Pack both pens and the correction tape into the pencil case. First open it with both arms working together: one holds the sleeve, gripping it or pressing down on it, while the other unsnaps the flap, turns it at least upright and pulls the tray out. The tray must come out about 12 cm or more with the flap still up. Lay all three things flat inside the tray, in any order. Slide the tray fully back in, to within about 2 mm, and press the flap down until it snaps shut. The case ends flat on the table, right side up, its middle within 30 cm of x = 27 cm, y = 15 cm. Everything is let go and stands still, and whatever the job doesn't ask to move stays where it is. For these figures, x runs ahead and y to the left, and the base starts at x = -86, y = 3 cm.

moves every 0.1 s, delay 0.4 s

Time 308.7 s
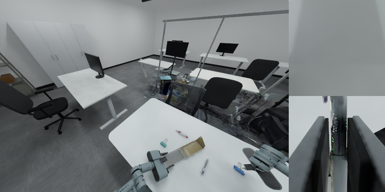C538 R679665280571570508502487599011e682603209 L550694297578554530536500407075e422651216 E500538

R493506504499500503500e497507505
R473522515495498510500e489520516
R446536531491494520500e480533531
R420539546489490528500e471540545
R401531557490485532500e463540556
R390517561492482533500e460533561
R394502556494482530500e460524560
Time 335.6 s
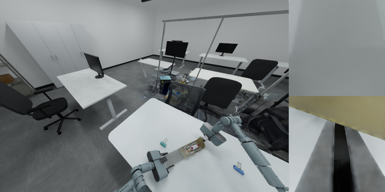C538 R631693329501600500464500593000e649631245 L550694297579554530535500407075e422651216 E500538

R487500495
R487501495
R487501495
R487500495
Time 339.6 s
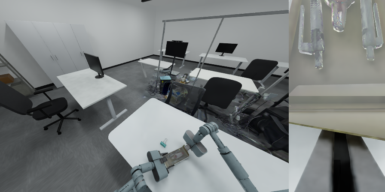C538 R590691312501600500464501593000e630642242 L550694297579554530535500406075e422651216 E500538

hold
hold
hold
R495498499
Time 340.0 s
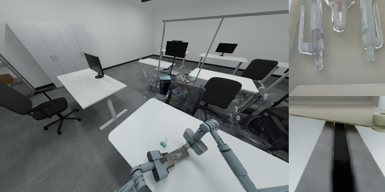C538 R589688313501600500464501593000e629642244 L550694297579554530535500406075e422651216 E500538

R489496499
R486496500
R486496500
R487496500
R486496499
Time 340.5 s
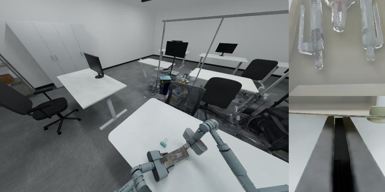C538 R587687313501600500464500593000e628642245 L550694297579554530535500406075e422651216 E500538

R488497499
R489499501
R487501502
R490501502
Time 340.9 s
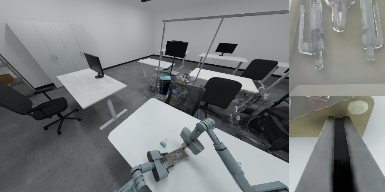C538 R581685313501600500464500593000e624642247 L550694297579554530535500406075e422651216 E500538

R493506500
R493510498
R495506498
R498504499
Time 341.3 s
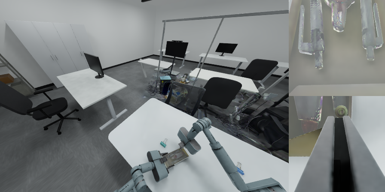C538 R576684314501600500464500593000e621643248 L550694297579554530535500407075e422651216 E500538

R498505499
R498506499
R498506499
R499498499 L500500500500500500514
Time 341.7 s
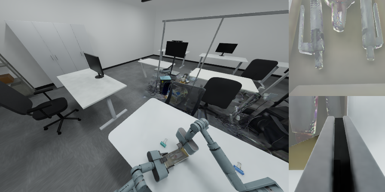C538 R574687314501600501464499593000e620643248 L550694297579554530535500407075e422651216 E500538

R499491499 L500500500500500500514
R500489500 L500500500500500500508
R500493501
R501493500500500501540 L500494500
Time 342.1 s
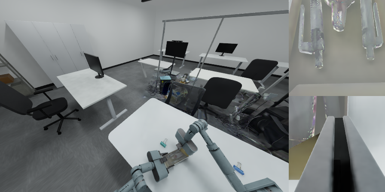C538 R573689313501600500464500593000e619644248 L550694297579554530535500407079e422651216 E500538

R502489499500500500540 L500488500
R503488500500500500540 L500486500
R503488500500500500524 L500486500
R504488499500500500508e496500502 L500486500
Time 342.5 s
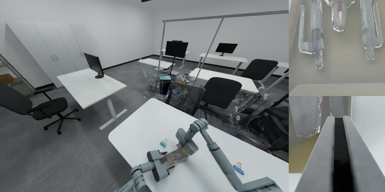C538 R573685312500600500464500593015e619643249 L550694297578555530535500407088e422651216 E500538

R503487500e496500501 L500486500
R501491500 L500490500
R500497500 L500496500
hold
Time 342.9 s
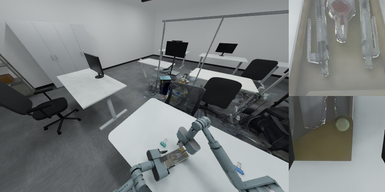C538 R575680312501600500464501593060e619643250 L549688297578555530535501406088e422651216 E500538

hold
hold
hold
hold
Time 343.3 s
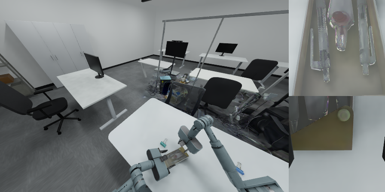C538 R576678312501600500465501594060e619643251 L549686297578555530535501406088e422651215 E500538

hold
hold
hold
hold
